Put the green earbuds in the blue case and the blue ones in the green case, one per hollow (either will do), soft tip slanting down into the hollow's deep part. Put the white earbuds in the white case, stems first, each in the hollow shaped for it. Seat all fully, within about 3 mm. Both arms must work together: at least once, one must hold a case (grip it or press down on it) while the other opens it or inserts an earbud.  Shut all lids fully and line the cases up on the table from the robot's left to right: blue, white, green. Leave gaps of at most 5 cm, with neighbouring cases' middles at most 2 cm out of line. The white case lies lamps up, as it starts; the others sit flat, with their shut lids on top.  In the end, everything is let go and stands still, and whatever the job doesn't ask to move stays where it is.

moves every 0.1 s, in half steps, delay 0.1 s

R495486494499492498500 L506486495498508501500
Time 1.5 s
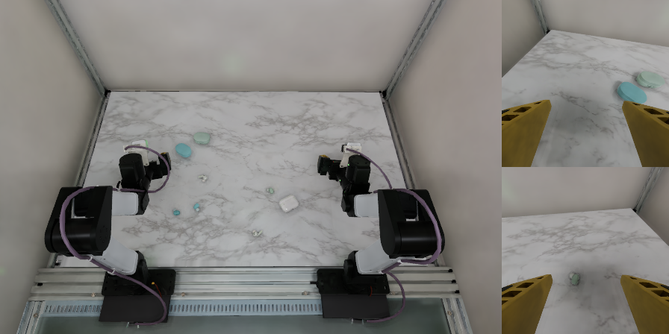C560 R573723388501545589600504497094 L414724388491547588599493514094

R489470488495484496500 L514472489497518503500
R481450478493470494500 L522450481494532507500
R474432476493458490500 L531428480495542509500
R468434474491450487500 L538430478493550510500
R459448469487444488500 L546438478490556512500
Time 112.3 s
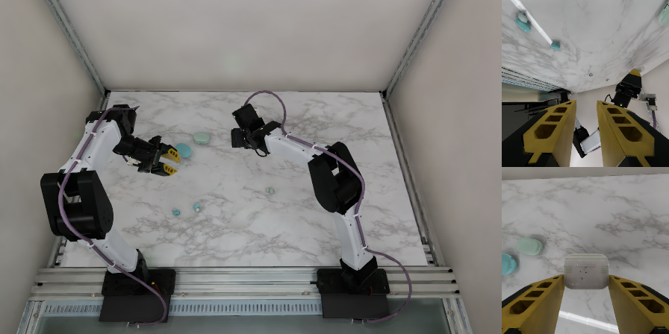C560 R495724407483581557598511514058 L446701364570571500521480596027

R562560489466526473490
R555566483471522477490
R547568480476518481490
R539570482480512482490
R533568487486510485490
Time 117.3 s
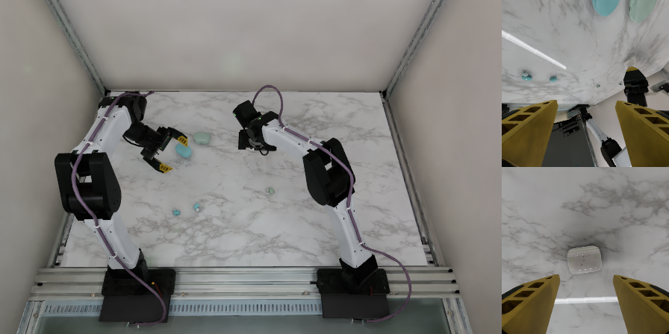C560 R505731405502591542600499497074 L445707376559581497554464576076

L489536524525554528500
L487534523523554528500
L487534523523554530500
L487534523523554530500
L488534521521556529500
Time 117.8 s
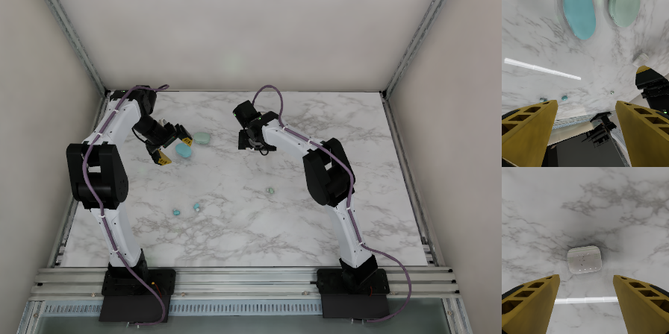C560 R505731405502591542600499497074 L444712383546589495579462549076

L485534523519556528500
L484534527519556528500
L484534525516556530500
L485532523516558530500
L486532521514558531500
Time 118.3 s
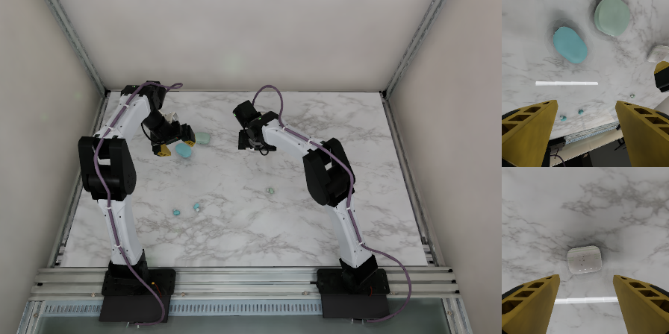C560 R505731405502591542600499497074 L443717389535594495592467521076

L486532521512558531500
L483532522512558531500
L484532520509558532500
L482532518508558531500
L484530518506554531500
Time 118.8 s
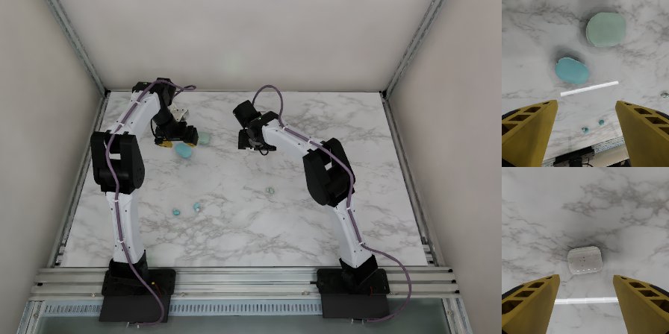C560 R505731405502590543600499497074 L442723397520598497597479485076

L485524508503544526500
L484520504502538523500
L485516502502534523500
L488516505502532521500
L491514502499526518500
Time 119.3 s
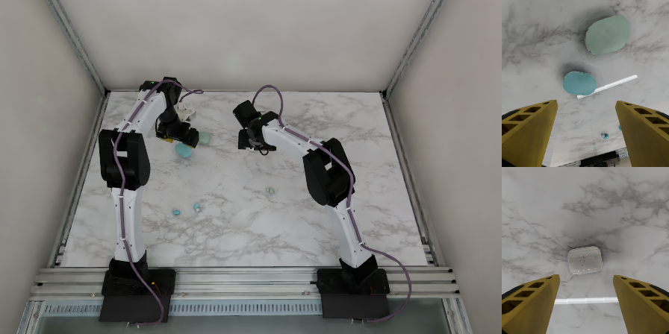C560 R505731405502590543600499497074 L441726401511599499592489463076

L491516502499524518500
L491516504501524519500
L492514500499522518500
L494512500499520516500
L494512500499518516500
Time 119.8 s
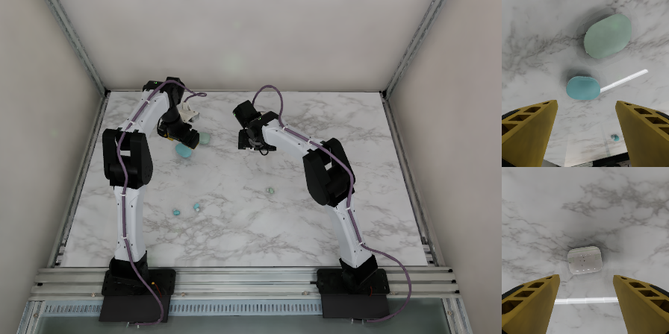C560 R505731405502590543600499497074 L440727402507600499588493454076

L492510498498514514500
L495510496499510512500
L495508496499508512500
L495508494499508512500
L495508494497508512500
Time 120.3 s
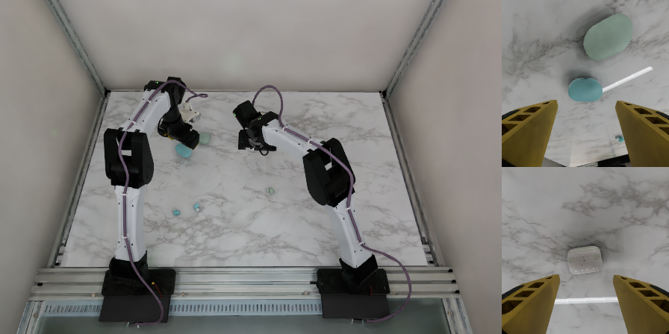C560 R505731405502590543600499497074 L440728403505600500586495449076

L495508494497506512500
L498508493497506510500
L496504493498504508500
L496502493
L496502493
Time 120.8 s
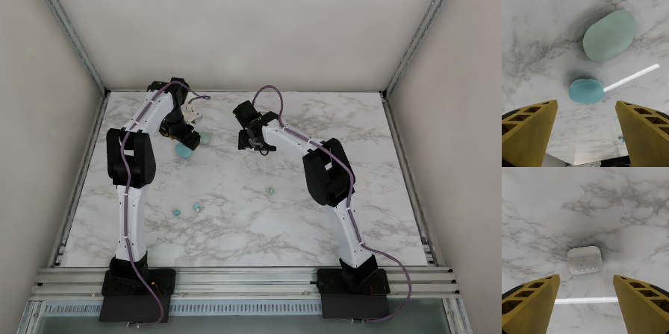C560 R505731405502590543600499497074 L440729404501600500585499447076

L498502493
L498502493
L500502494
L500502494
L499500496
hold
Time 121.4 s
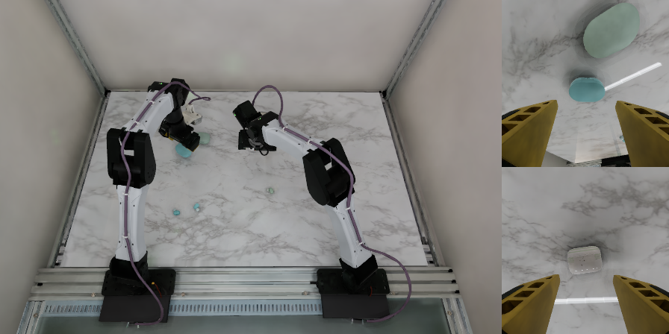C560 R505731405502590543600499497074 L440729403500600499584500446076

L502496501
L502496501
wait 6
L498512499
L498528499500502500500
L498536501
L500532515507504498500
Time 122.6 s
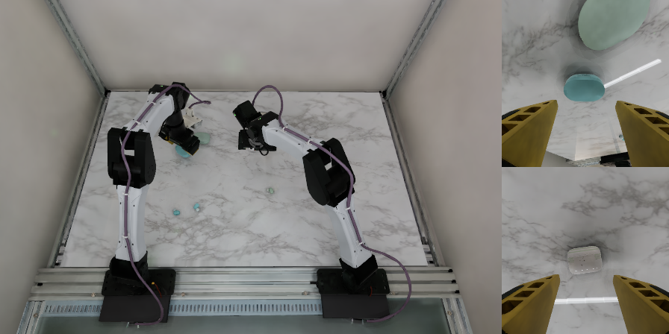C560 R505731405502590543600499497074 L439732400499600495584498446076

L500528521509504496495
L502526523511504497495
L500524523511502499494
L500522523509502498494
L500514523509500498494
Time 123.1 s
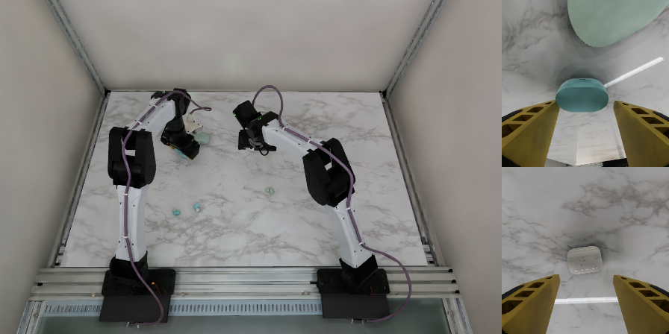C560 R505731405502590543600499497074 L439737399499600495583498445070

L500510521509500498495
L499510518507500498500
L499510516506500500500
L499508516506500500500
L499506516506500500500
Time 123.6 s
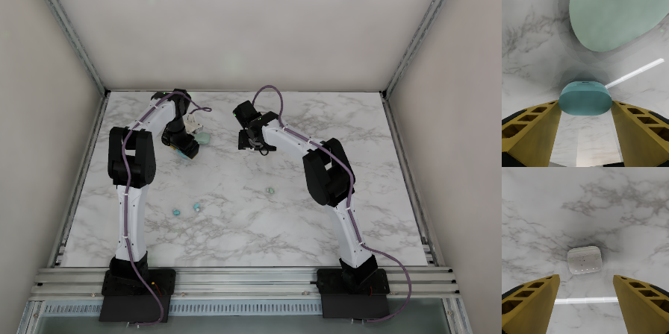C560 R505731405502590543600499497074 L439738400499600496583499445064

L500506515504500499495
L500506508502500499495
L498506506502500499494
L499506504500500500494
L499506502500500500495
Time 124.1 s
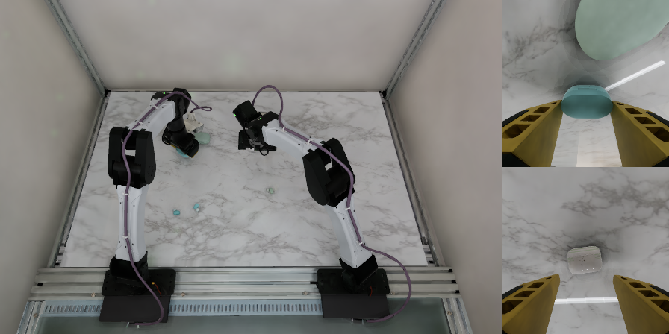C560 R505731405502590543600499497074 L439738402500600499583500444060

L500506500500500500495
L499498502500500500507
L498490499
L500472500
L499454502
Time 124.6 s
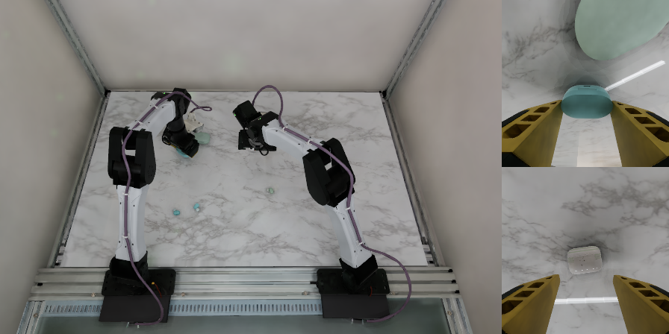C560 R505731405502590543600499497074 L439738402500600499583500444060

L499454502
L499462498
L499474489
L498478487
L498478491
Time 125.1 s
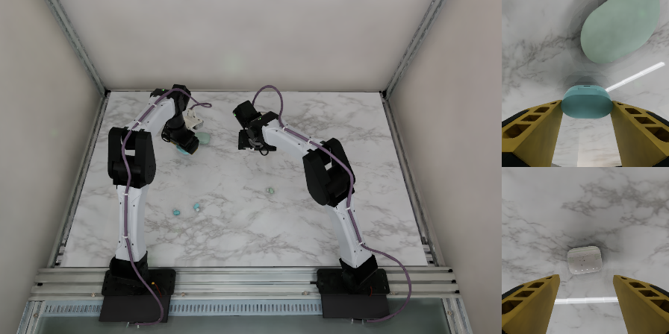C560 R505731405502590543600499497074 L440735403500600500583500444060

L498478491
L500480494
L499484496
L499490498
L500492500
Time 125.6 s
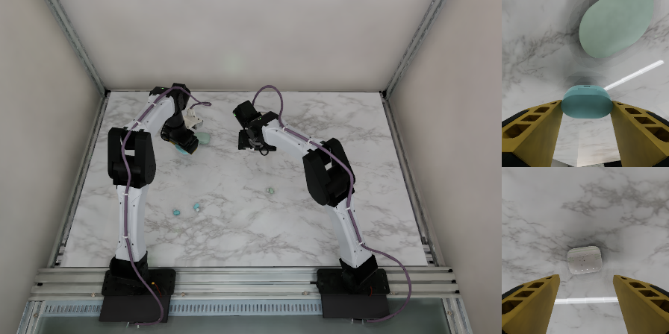C560 R505731405502590543600499497074 L439733402499600498583499444060

L500494500
L499494502
L499496502
L501494502
L501496502
L501496502
L499496502
L499496502
L499496502
L501496502
R520488510500506500500 L513496491502490499500
R541476518500510500500 L525496480502482499500
R561462528500514500500 L534496468502470501500
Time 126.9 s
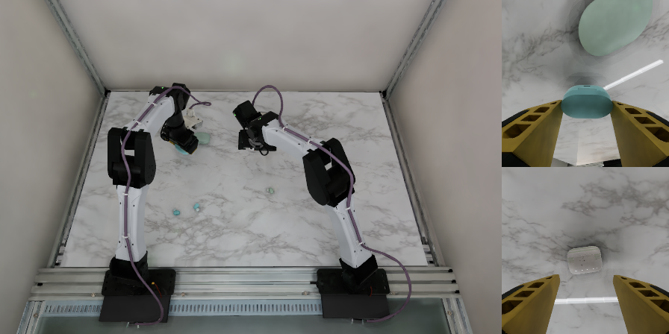C560 R505731405502590543600499497074 L439733402499600498583499445060

R577450535500518500500 L547496466502464499500
R575440534502518501500 L551500469504462499500
R570430531502516501500 L552502463504454499500
R567424528504516501500 L555504460504448499500
R548430520504512501500 L544504471504458499500
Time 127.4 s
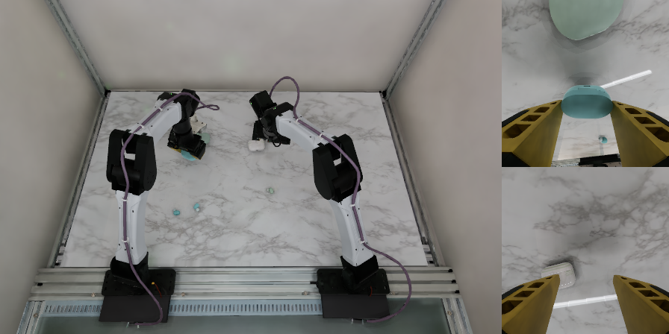C560 R519728412507591541599499486074 L447732393499600497593500463060

R547434516504510501500 L548502470505454497500
R544434515502510501500 L551504467505448497500
R538436513502508501500 L560504453504442499500
R536438513504508501500 L567502449504440499500
R524458503 L569502449505438497500
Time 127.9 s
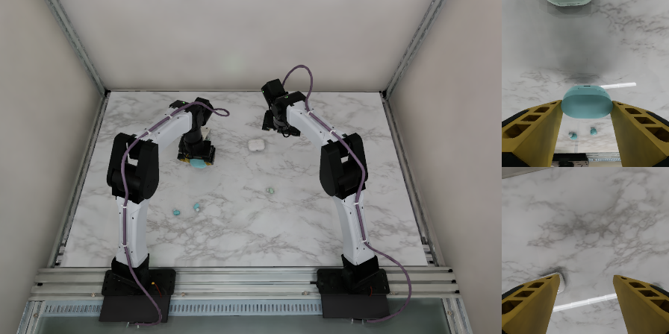C560 R527722417510591541598499479074 L457731384499600498599501488060

R514468496 L565502450505434497500
R507466496 L562504451505434497500
R505466497 L563506449502434499500
R504466499 L563506448502434499500
R504464499 L561506447502432499500
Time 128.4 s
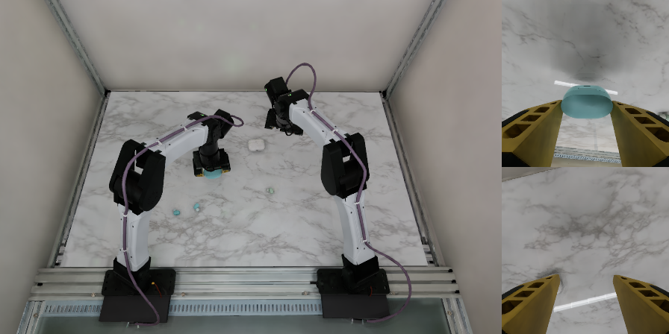C560 R529721416511591540597499477074 L469730374500600499598501522060

R504466501 L560506445502432499500
R504472501 L559504446502432499500
R504478499 L559504446502432499500
R504480501 L559506446502432499500
R504486501 L558508444502432501500
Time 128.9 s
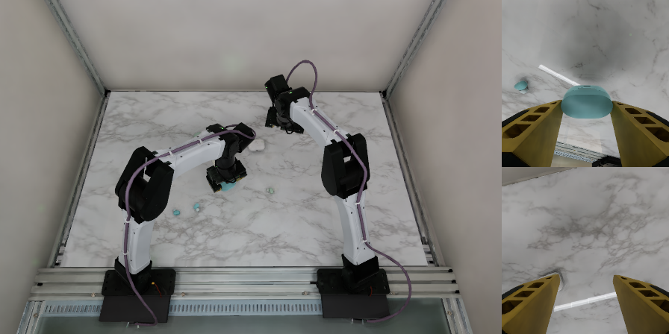C560 R530718416511591540597499477074 L482730363500600500584500554060

R501492502 L556508443502434501500
L551506448502438501500
L544506455502442501500
L535508464502448501500
L531508472501454502500
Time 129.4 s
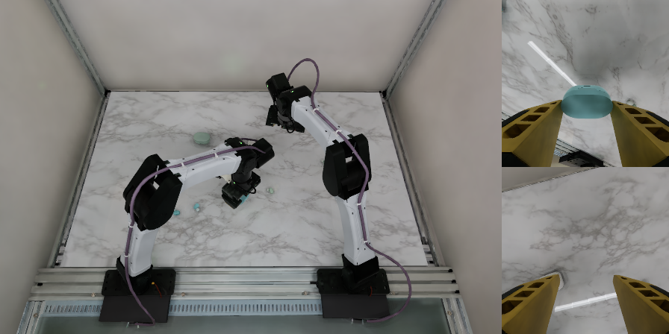C560 R530717416510591541597499477074 L493730352500600500562500578060

L522518481501466502500
L518528489501474502500
L512538495501482502500
L507548498501488502500
L501558496501492504500
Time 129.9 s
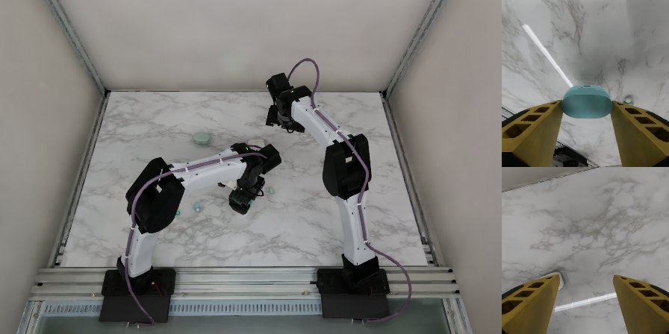C560 R530717416510591541597499477074 L497730349501600501549498587060

L496564493498494508500
L496554493498496508500
L498548493498498508500
L494546492497498510500
L493546490495498511500
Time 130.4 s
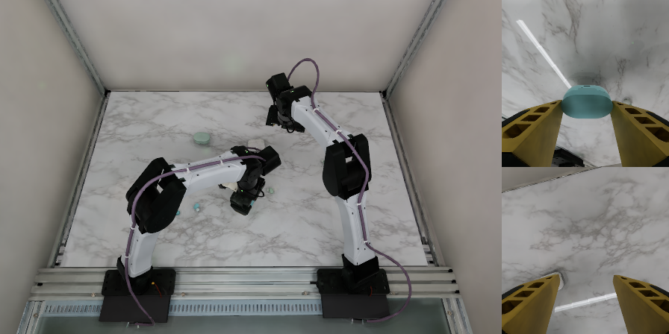C560 R530717416510590541597499477074 L498732350504600503547495588060

L491546489495498511517
L491546489495498511517
L492538491497498510511
L493522494498500506500
L498506499
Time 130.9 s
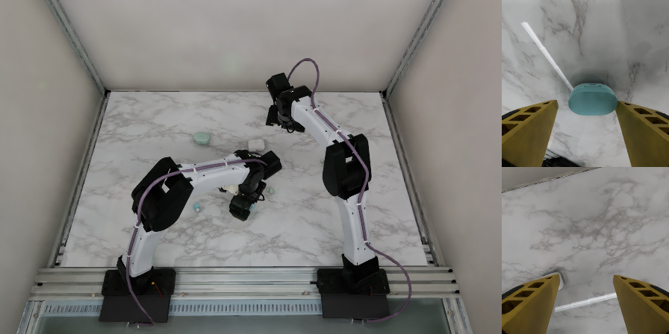C560 R530717416510590541597499477074 L497737349500600501546499589076

hold
L498486501
L498476499
L498468499
L498466499
L500460500
L502456501
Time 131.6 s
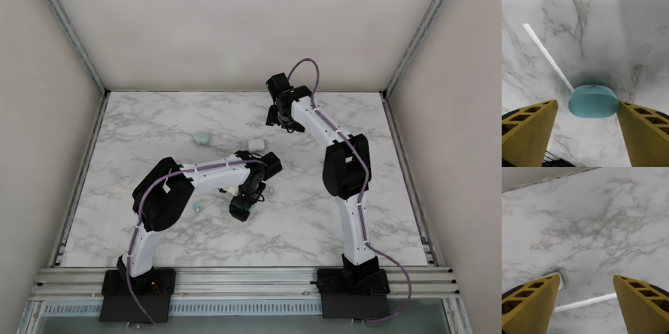C560 R530717416510590541597499477074 L497738349499600501546500589076

L502452501
L500450500
L498450499
L499450498
L499454498
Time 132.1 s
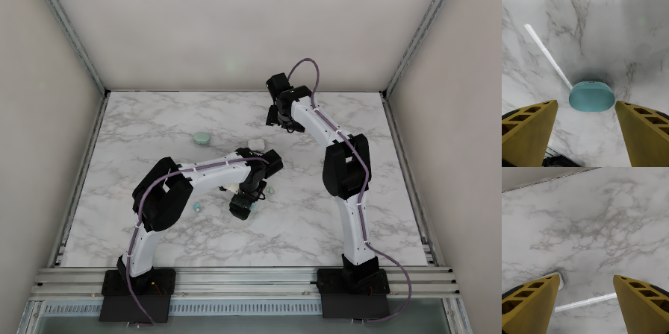C560 R530717416510590541597499477074 L497735349498600501546500589076

L500456500
L502458501
L502458501
L502458501
L502460501
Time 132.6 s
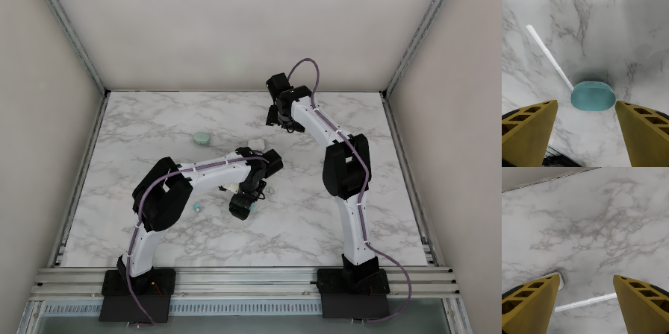C560 R530717416510590541597499477074 L497735349497600500546501589076

L502462501
L502470501
L500484500
hold
L501506498
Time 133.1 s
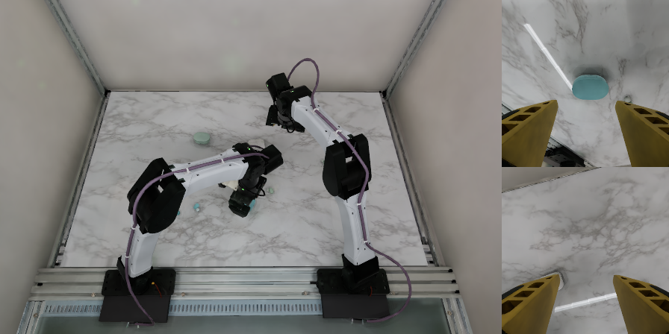C560 R530717416510590541597499477074 L497729349500600502546499589076

L500506500
L502506501
L502506501
L502504501
L500504500
L502504501
L502504501
L502504501
L500504500498508499500
L499502502495518496500
L499500502492532491500
L498498501489542486500
R496506486504492501492 L498498501488550484500
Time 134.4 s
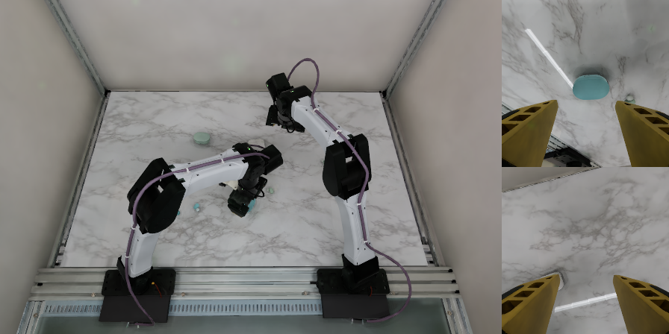C560 R530717416510590541597499477074 L497729349500600501554499584076

R490510470507484504492 L495496503487552482500
R485514444515472506484 L495494503487556480500
R473494436523462513484 L498492499487558480500
R456476437534454518484 L497492497488558478500
R440470447539448522484 L499490498488558478500
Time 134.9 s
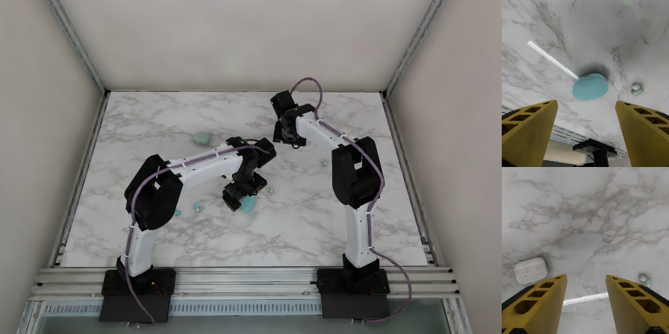C560 R533725405508590542599498486052 L496729350507600493577499564076

R437478444539446524484 L497490497488558478500
R438486442537446523484 L497490497488558478500
R440488441537446523484 L497490497490556476500
R439486438538444521484 L499490498493556473500
R437482438539444522485 L499494498498554470500
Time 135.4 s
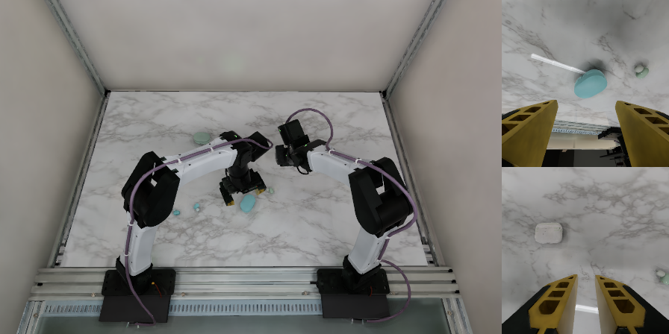C560 R528727390487583554599507513022 L495728350513598485593493535076

R437480436539444524488 L499494498501554469500
R439480432539444524491 L499496498504552466500
R439480430537442523494 L501492502509550461500
R438480428539442524500 L507486506513550456500
R438478426539442524500 L510484509515550454500
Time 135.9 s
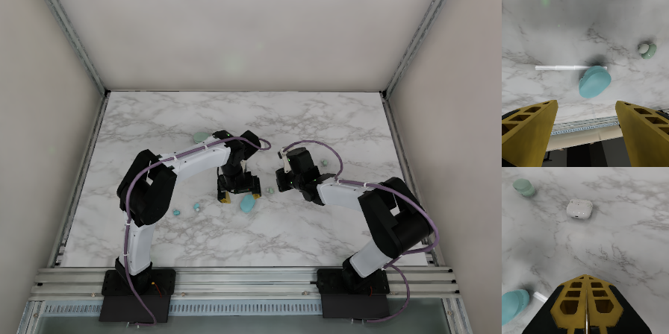C560 R523731376467574559592510538000 L493729350519596479598483508076

R439478422539442524500 L514484510516550453500
R440474420539442524500 L514486510516550453500
R442472421540442526500 L512486510516550453500
R442472419540442526500 L512486510516550453500
R447470424538446526500 L512484508516550453500
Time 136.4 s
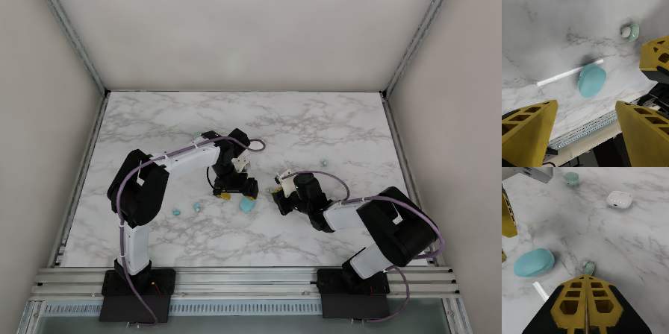C560 R517735359443561555574509566000 L491729350532592477590463477076

R448474427535448523500 L512482508516550451500
R456478435530456519500 L513482506516550451500
R463478441526460518500 L511482505516550451500
R468474451523466515500 L512484503516550451500
R475476457519472514500 L510488503514550452500
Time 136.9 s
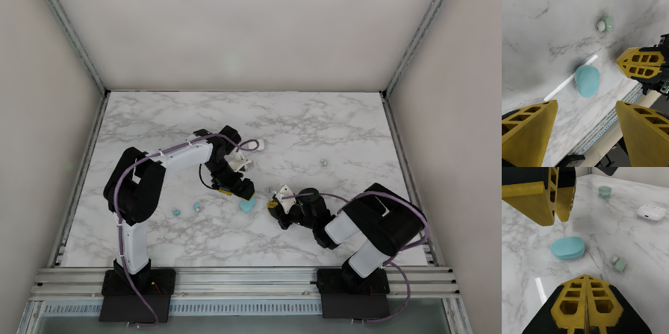C560 R512736350429550549559505581000 L491728352542587473573450453076

R479478465515478513500 L508492500514550452500
R484484468510482509500 L507496498511550453500
R487488471507484506500 L507500498509550455500
R489488474507484506500 L506504495507550456500
R491490474505486506500 L505500497508548457500
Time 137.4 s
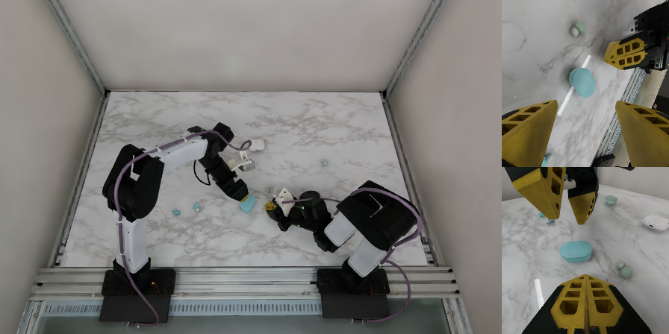C560 R510734348424545547553501584000 L491727353552579466541443429076

R491490474505486506500 L505496497511546455500
R494494477503488505500 L503498497513544454500
R494494484501492502500 L503502497514540452500
R496496493 L503506497517536449500
L503508497519534449500
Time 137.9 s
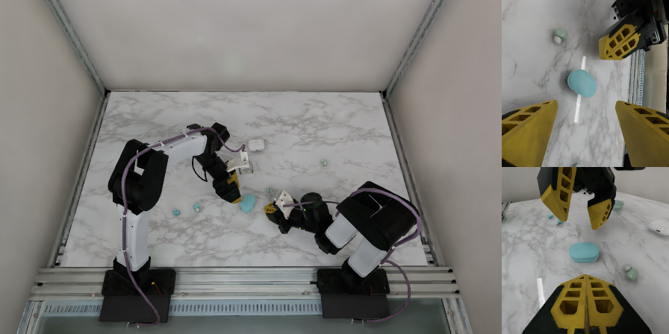C560 R509733345420542544548501588000 L490728354556572460508447416076

L503514497521530448500
L503520497522528446500
L504524499524526445500
L506524502524526445500
L508522502527524443500
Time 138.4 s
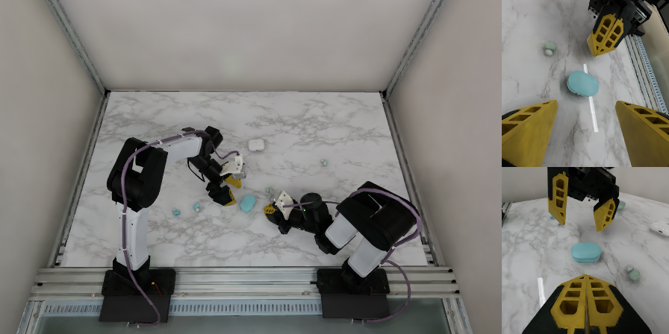C560 R509733345420542543548501588000 L489729354563565458482460410076

L506520502527524443500
L504516501524522447500
L504514501523520448500
R502504499 L504512499520516454500
R502506499 L503510497516514459500
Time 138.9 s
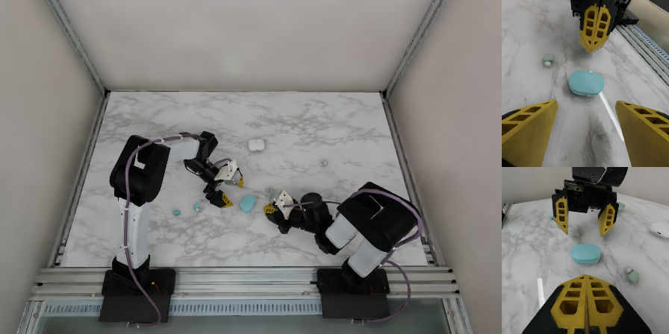C560 R508732345420541543548501588000 L489733355571556458460483410076

R502506499 L503508497510510465500
R502506499 L501506496505506470500
R502506499 L501504496498502477500
R502506499 L503500497495500482500
R502504501 L503500497492498483500
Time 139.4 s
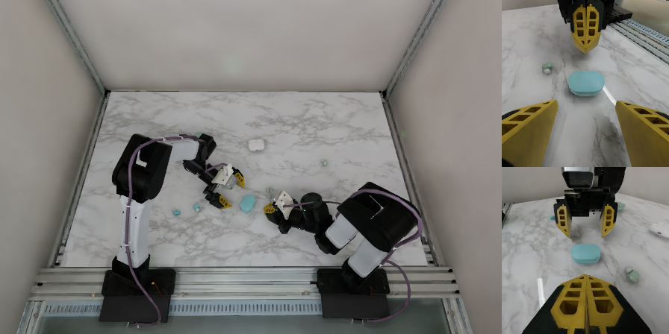C560 R508732345420541543548501588000 L489735355574551457451499413076

R502504501 L503500497492496485500
L503498497491496487500
L501498498491496489500
L501498498494496492500
L501500496495498494500
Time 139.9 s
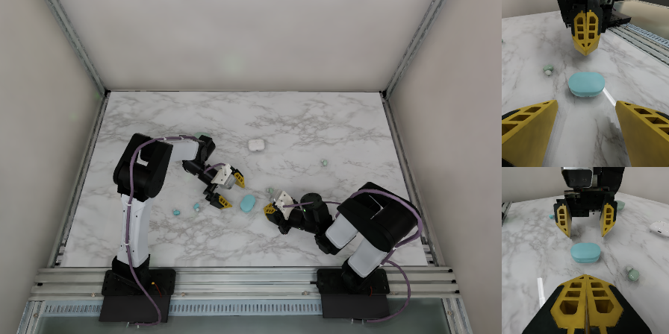C560 R509733345420542543548501588000 L489735355577547457451499413076

L501498496
hold
hold
hold
hold
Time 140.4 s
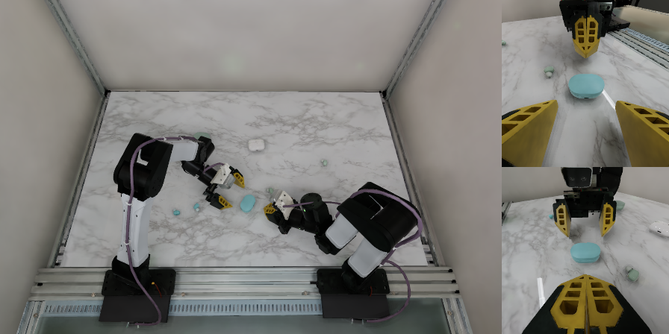C560 R509733345420542543548501588000 L489734354578544456452499412076

R490510505500498500507 L510516495
R480518511 L522530490502504501500
R472522517 L519526493
R461504528510498507500 L516516494
R465482534516498511500 L511504497
R471482529512500510500 L514506494499502502495
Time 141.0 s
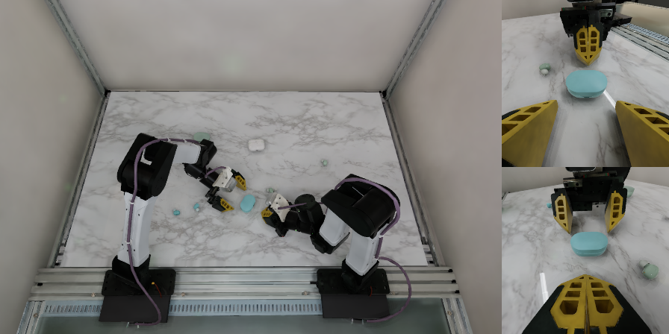C560 R507740344421547540546503588000 L490738354578544456451500413076

R477484522508500509500 L519510491498502501495
R477484520508500507500 L520510489497502503494
R477484520508500507500 L520512487497502503494
R477486520507500506500 L520510489497502503494
R480486519507500506500 L517508490498500501494
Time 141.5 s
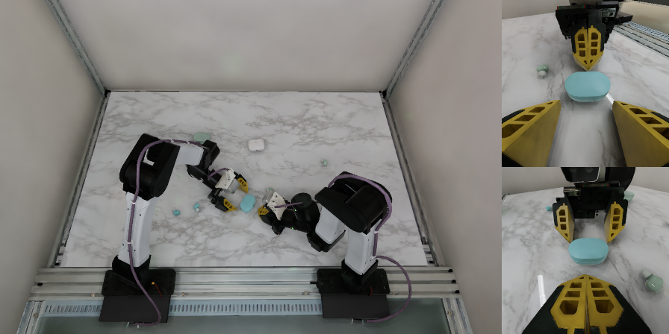C560 R504739346420545541546501589000 L493739353578544456450501413067

R482488518505500506500 L515506492
R488488513505502506500 L510506495
R488488513505502506500 L507506496
R488490511505500506500 L507506496
R490488514503500505500 L507506496
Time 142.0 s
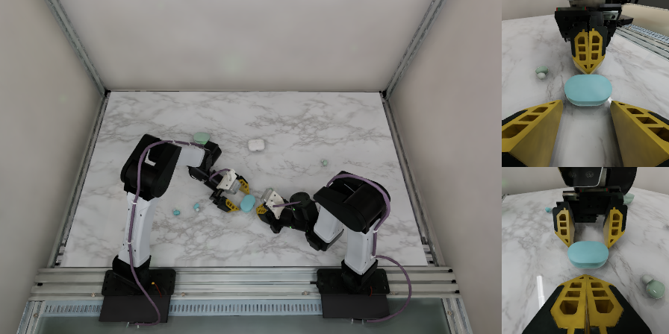C560 R503739347420544541546500589000 L494740353579543456451500413063

R490486512505500506500 L506506495
R493488508503500505500 L501506498
R496492505 L498506499
R497494503 L498506501501500504495
R499496502 L498506501501500504495
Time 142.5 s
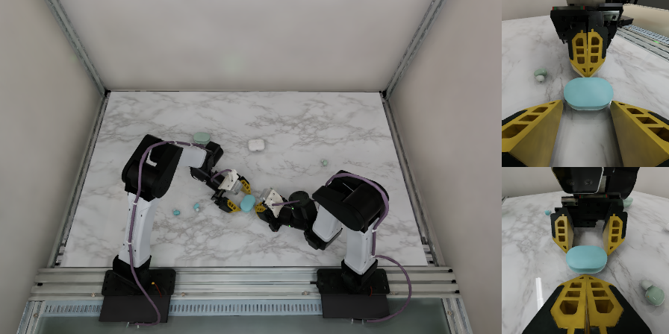C560 R502738348420542542546500589000 L495740352578543455450500413062

L498506501501502504494
L496506501501502504494
L496506501501502504494
L498506501501502504495
L498506501501500504495
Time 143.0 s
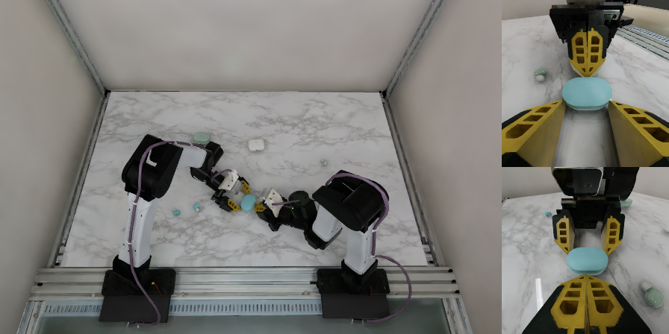C560 R502738348419542542546500589000 L495740352578543455450500413057

R496500499 L498504501501500502507
R493500502 L498504501
R491500504 L498504499
R488500507 L498504499
R488500507 L498504499
R490500507
R490500507
R490500507
R490500507
R490500507
R490500507
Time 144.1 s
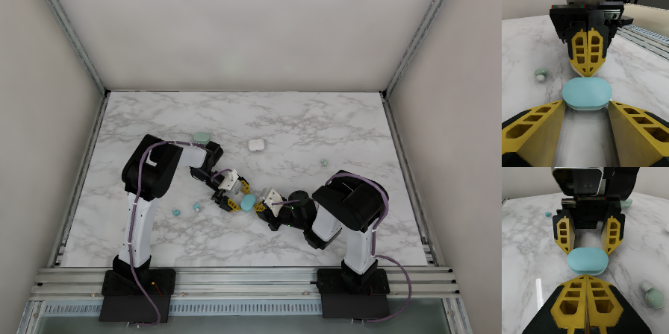C560 R501738348419542542546500589000 L495740352578543455450500413057

R490500505
R490500505
R490500505
R490500505
R490500505
R490500505
R490500505
R490500505
R490500505
R490500505
R493500504
R493500504
R493494504
R493490504
R493486504
R493480504 L501502496
R493476502 L501502496
R493472502 L501502496
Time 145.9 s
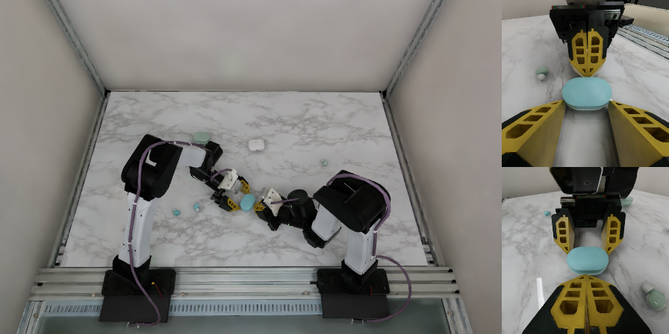C560 R501738349420544541546501589000 L495740352578543455451500413057

R493472504 L501502496
R493474502505500504500 L501502496
R493480502 L501502496
R496484501 L501502496
R498486499 L501502496
